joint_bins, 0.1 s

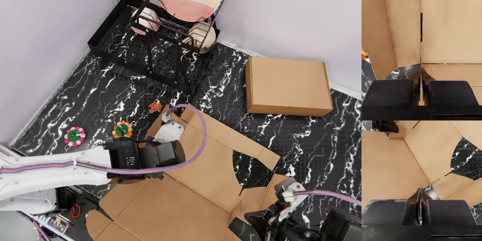R joints 3 63 44 -45 -50 -28, 204 -174 140, 24 77 -59, 75 -53 -39, 0. L joints -49 89 57 -40 -18 -42, 226 98 63, 43 -2 -90, -5 -100 0, 1. Camera 146 -20 750, 31 17 -94, 45 -89 -1

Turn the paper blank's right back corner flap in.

138 130 133 122 132 120 0 128 128 128 128 128 128 0
